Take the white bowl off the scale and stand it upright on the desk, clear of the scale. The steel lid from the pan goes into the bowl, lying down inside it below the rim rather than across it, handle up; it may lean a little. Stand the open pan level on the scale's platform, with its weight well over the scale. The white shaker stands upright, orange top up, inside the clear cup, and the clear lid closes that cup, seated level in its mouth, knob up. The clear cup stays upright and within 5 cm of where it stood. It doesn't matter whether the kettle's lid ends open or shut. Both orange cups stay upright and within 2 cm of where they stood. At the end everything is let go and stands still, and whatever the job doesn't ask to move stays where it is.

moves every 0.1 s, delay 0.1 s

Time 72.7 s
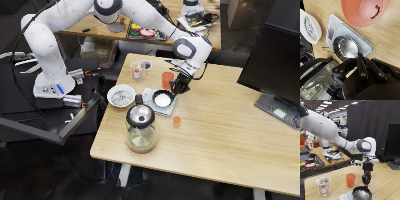C553 R530733432458587472587546514004e450630482

R498501502
R498501502
hold
hold
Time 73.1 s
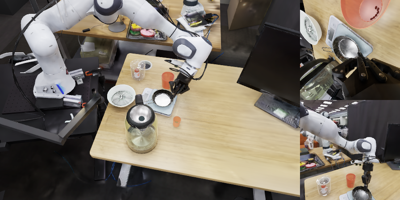C553 R530733432458587472588546513004e450630482

hold
R499500500500499500520
R499500500500499500520
R499500500500499500519
R499499499500499500506
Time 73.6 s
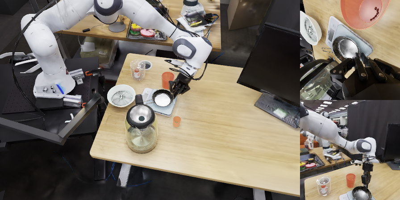C553 R529733432458587473588547513024e450631482

R500498499
R500497499
R500497498
R500497498
R500497498
R500498498
R500498498
R505483502500500499500
R510468507501500498500
R514446511504501493536
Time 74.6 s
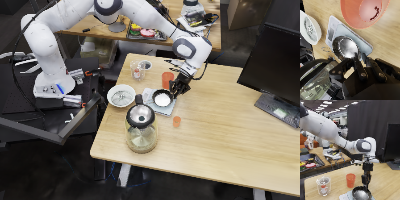C553 R531731432459587472588545513023e449628482

R516429514507502490536
R511431514508503490538
R504440513509503492524
R496465511507502496511
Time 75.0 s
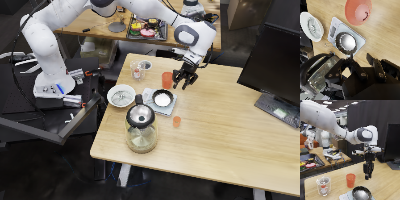C553 R537713434468591475592536514057e447621483

R493487508505502499500
R493501506
R494507504
R496506504
